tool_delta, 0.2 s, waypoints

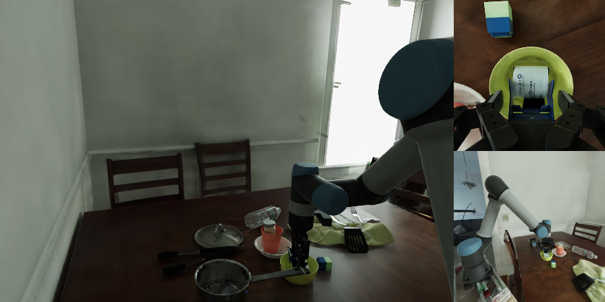R 236 523 809, 0 100 0, -1 0 -100, 72. Camera 593, 1 22 97, 100 -2 0

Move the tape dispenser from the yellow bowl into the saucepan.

R500500500500500500460
